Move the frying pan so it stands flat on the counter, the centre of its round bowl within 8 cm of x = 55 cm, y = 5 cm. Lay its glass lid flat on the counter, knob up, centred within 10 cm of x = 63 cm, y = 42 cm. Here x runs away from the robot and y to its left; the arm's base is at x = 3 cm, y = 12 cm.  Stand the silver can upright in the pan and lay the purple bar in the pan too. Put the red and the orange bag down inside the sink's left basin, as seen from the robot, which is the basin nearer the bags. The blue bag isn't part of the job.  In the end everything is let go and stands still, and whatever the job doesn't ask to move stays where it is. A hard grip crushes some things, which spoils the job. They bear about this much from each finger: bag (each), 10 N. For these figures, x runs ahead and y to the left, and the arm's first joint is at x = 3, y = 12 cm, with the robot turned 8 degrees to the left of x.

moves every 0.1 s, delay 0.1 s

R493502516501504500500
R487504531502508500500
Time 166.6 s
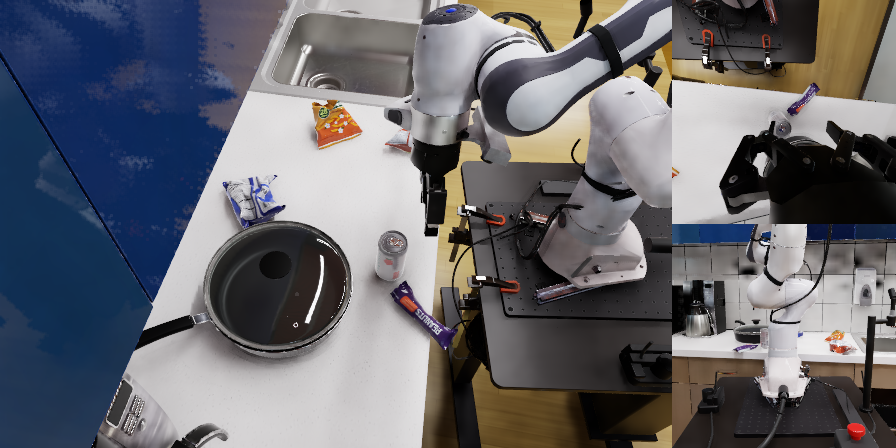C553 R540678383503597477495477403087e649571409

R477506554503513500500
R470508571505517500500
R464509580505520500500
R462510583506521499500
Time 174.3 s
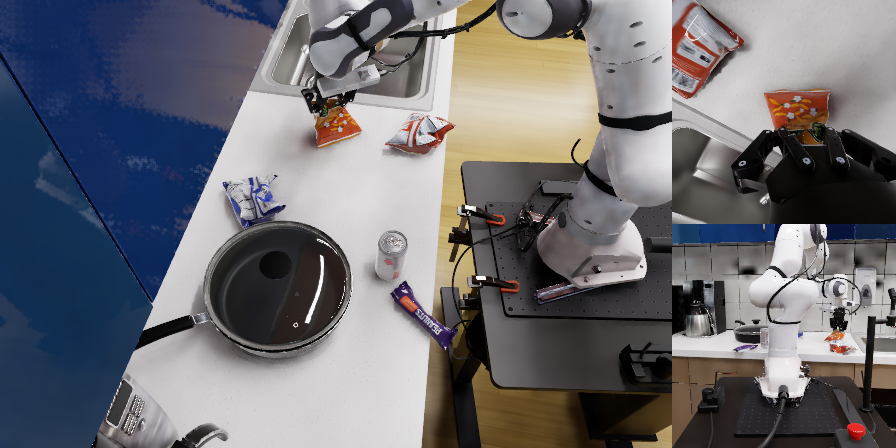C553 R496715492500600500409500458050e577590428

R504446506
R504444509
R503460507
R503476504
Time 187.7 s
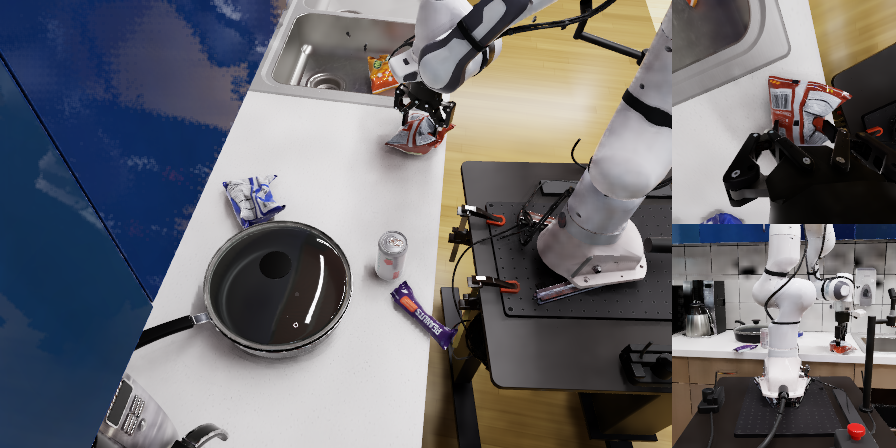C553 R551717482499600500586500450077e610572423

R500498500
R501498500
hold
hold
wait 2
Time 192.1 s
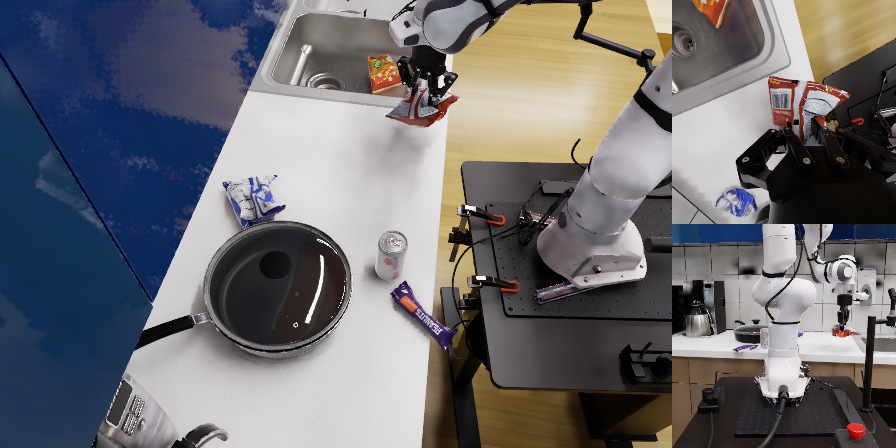C553 R549697485500600500586500449037e621569415

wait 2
R499487505
R497474509
R490473528500510500500
R486476544499519500500
R481487560499528499500
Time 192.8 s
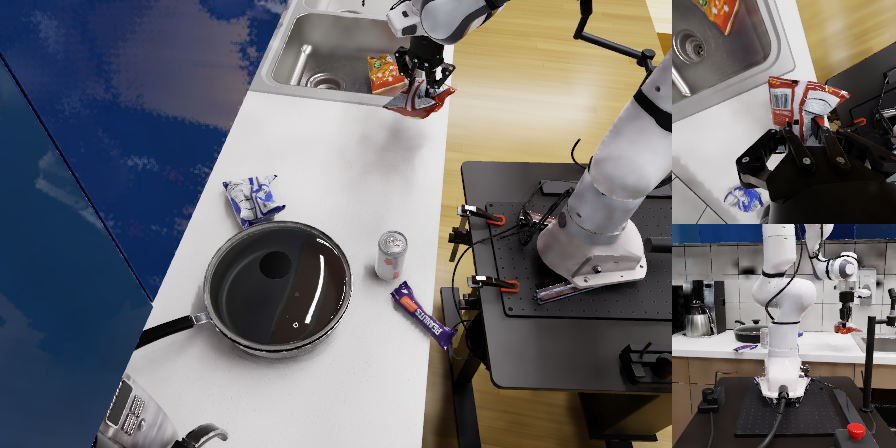C553 R547692490498600502584502446037e620569416

R476500570497532498500
R471511575496534498500
R468517577495535498500
R466518578496536498500
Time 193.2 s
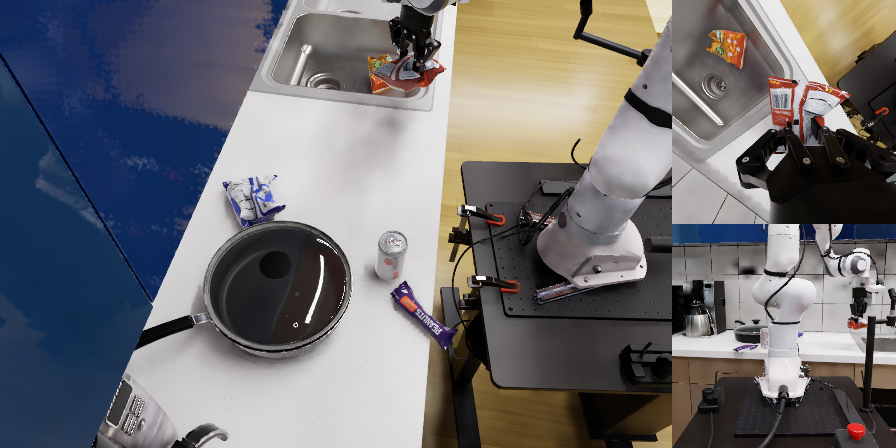C553 R542689509498600504565504424037e612572424

R465517579496536498500
R464515578496536499500
R464515578496536499500
R467523572496535500500
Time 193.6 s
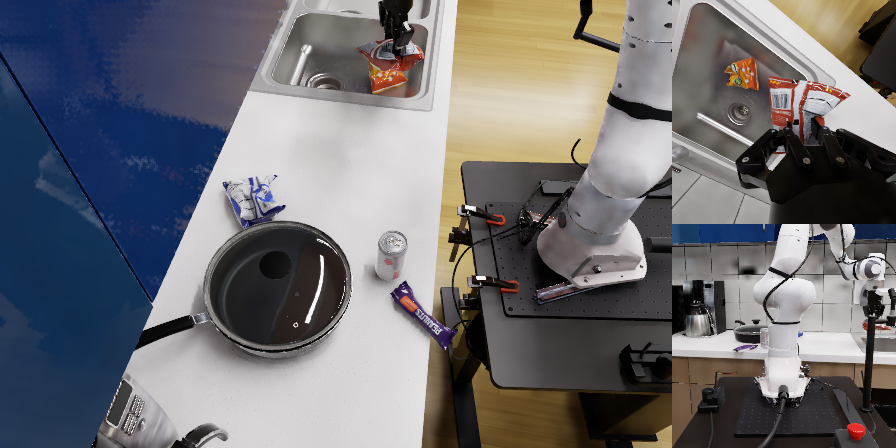C553 R534693532499600504537504407037e598582439

R469532565496534500500
R475548550496525500500
R480559537495516500500
R486568521495509500500
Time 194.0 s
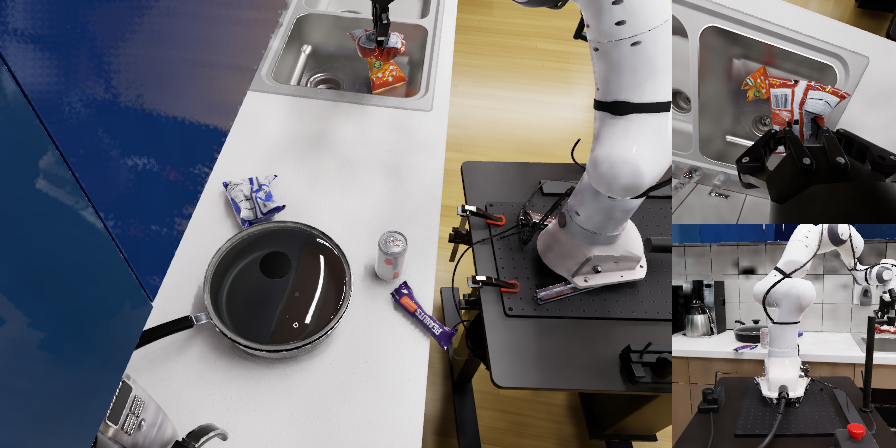C553 R527701550500600504510504401037e587596451

R490571511496506500500
R492571506497504501500
R492570503498504502500
R492568501498504503500
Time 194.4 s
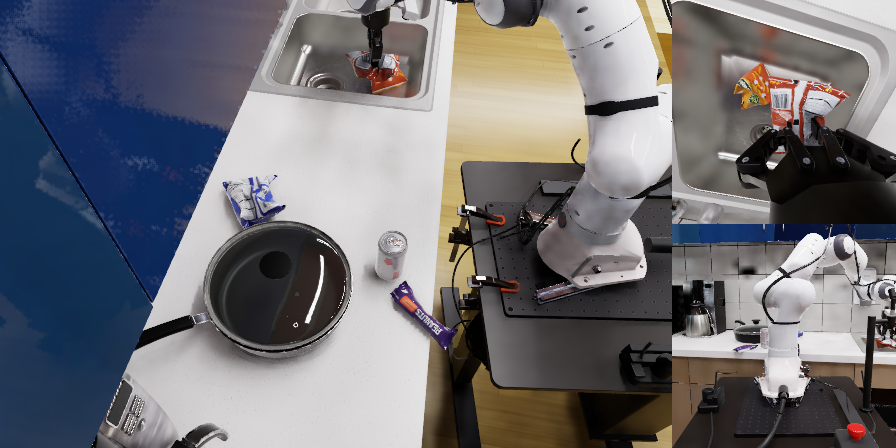C553 R526721554503600502507502400037e581608458

R493567500497504504500
R493557500497504504500
R494548501497504504500
R493534501498504504500
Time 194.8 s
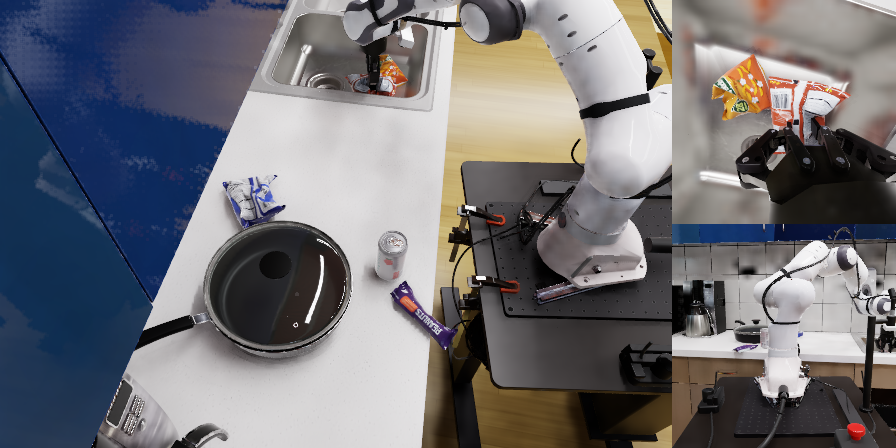C553 R526739554503600502507502400037e578618462

R493524501498503504500
R493514500497503504526
R493508499497503504526
R494505498497504504523
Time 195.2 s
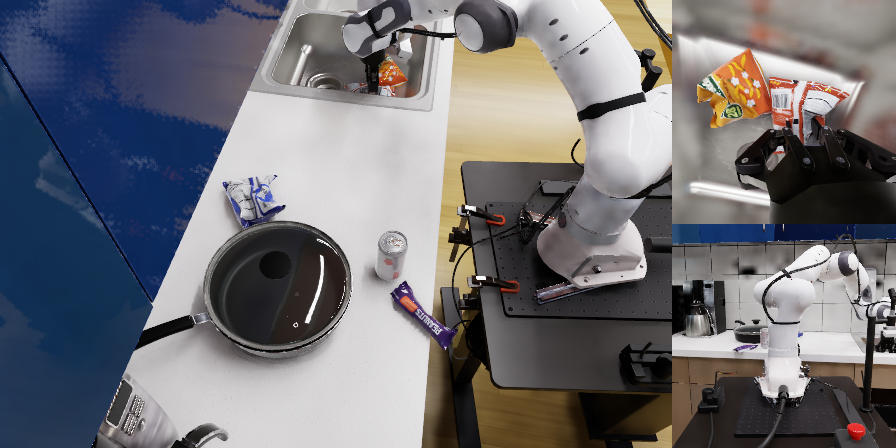C553 R526746555503600503507503400044e577623463

R495504497497504503514
R496505496497504503506
R496506496496503503500
R497505496497503503500
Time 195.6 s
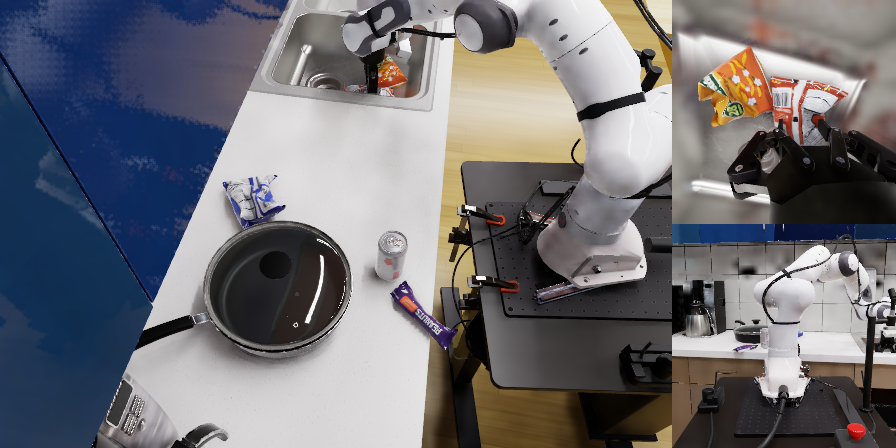C553 R525746555502600503506503400063e577623464

R499504498498502502500
R500502498
hold
hold
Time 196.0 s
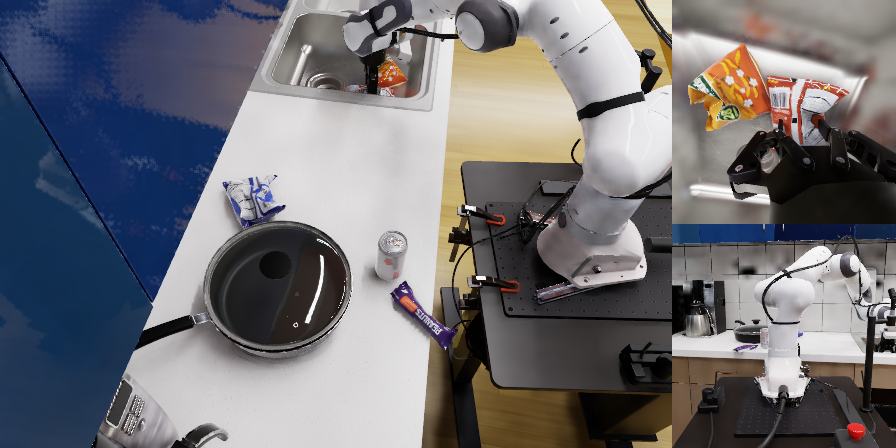C553 R524748554500600501504501400063e578624465

hold
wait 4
R502481498
R503463497
R504441495
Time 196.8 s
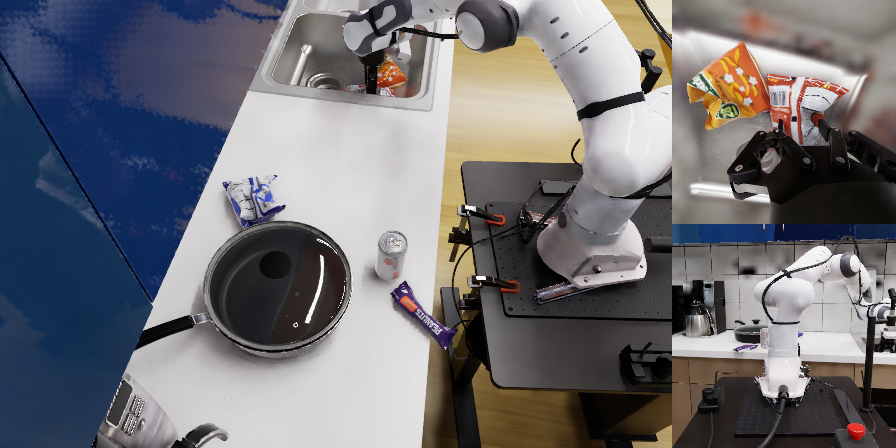C553 R524747554499600501504501400063e578623465

R507425492
R509418482
R511419472
R506430452499500497500
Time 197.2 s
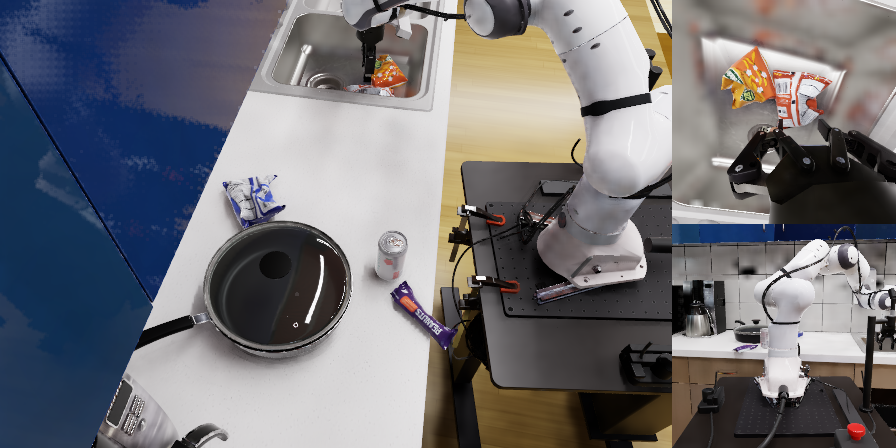C553 R521728555497600501504501400063e580614461

R501441435499500496500
R496458419499499496524
R493471409500499496524
R492479405500499497521
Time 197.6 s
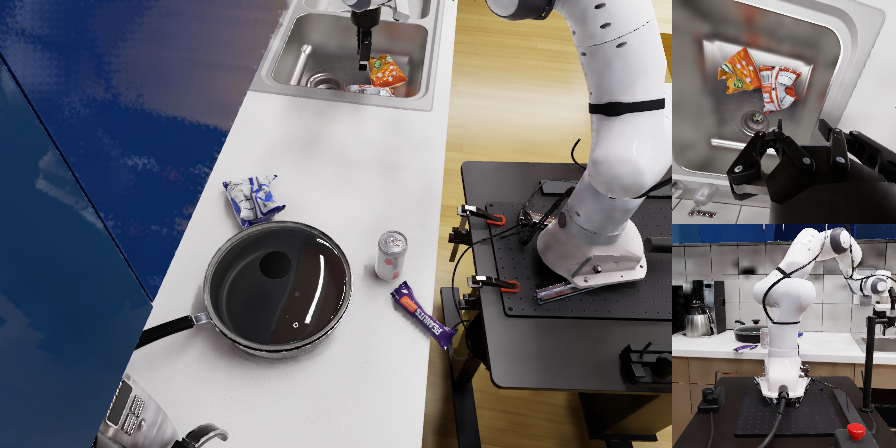C553 R516711540498600500504500400070e582599451

R492482406501499498513
R492483410
R492482412
R490482413503499500500
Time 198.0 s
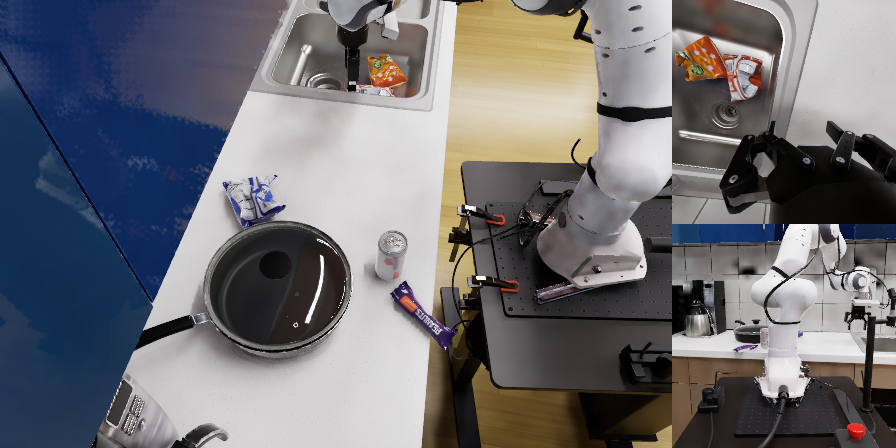C553 R508706513500600498504498400087e584589438

R489481413503499500500
R487481414503499500500
R487481415503499501500
R486482417503499501500
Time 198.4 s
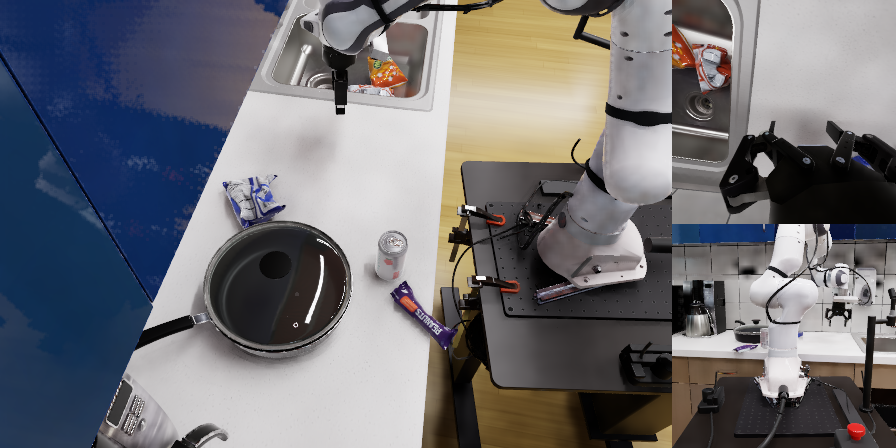C553 R501702486501600498505498400087e587582427

R486482418503499501500
R485483419503499501500
R484483419503499501500
R484483420
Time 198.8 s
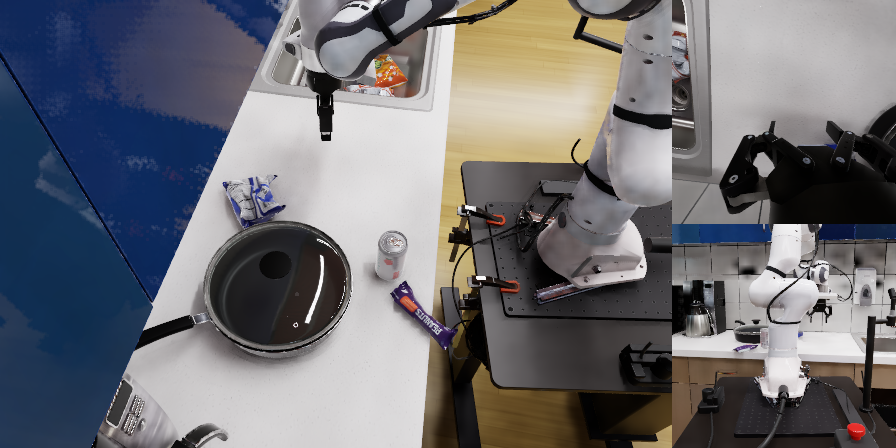C553 R493698460501600498505498400087e590578419

R484483421
R484483422
R485483423
R484482423
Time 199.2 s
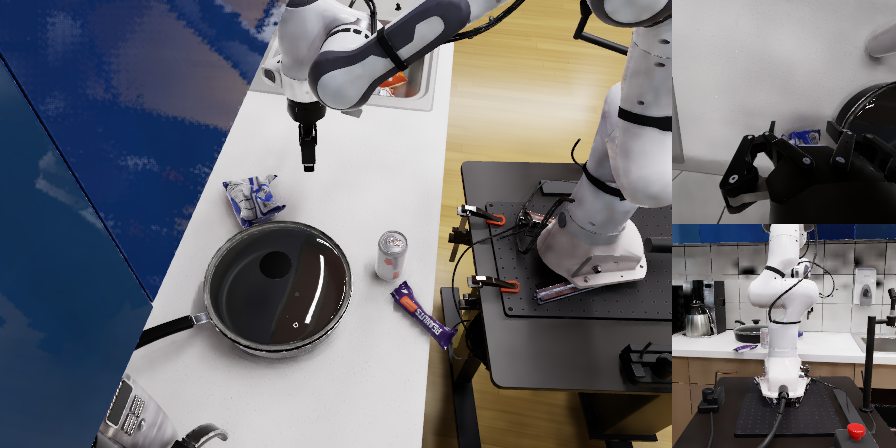C553 R485694434499600499506499400087e591577413

R481481424502499499500
R479481425
R476482425502498499500
R474485426503499499500
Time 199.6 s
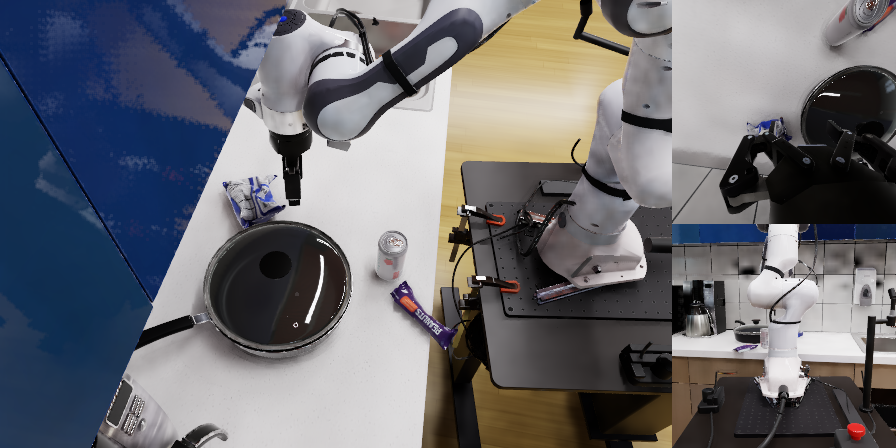C553 R480689408499600498506498400087e591577407

R471488426503499499500
R471491430503499498500
R471492435503499498500
R475494451503499499500
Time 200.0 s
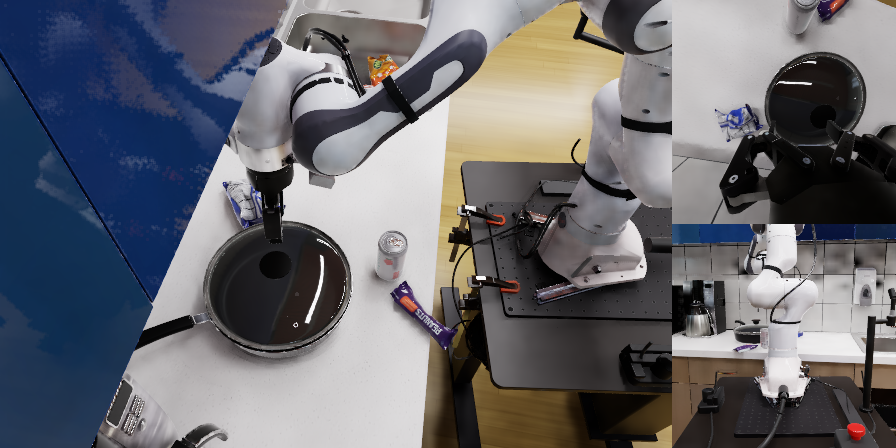C553 R473684384499600498507498400087e586579402

R478496464
R485498483
R490500495
R494500503
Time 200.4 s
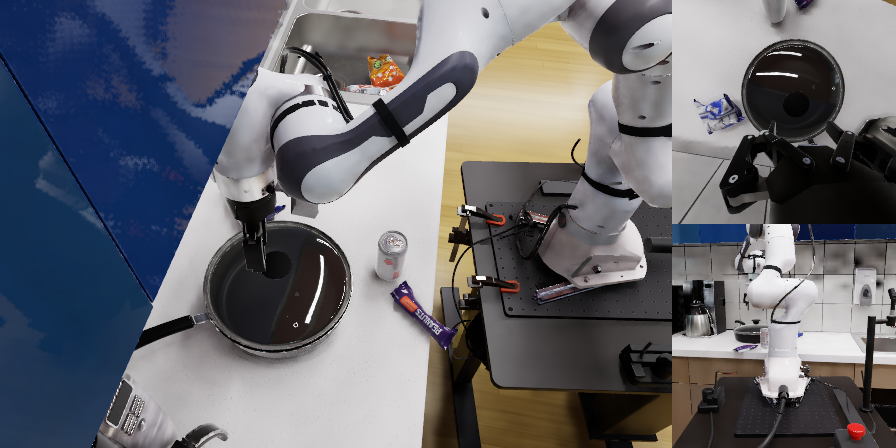C553 R468682371499600498508499400087e581583398

R497500505
R498500505
R499500506
R499500504
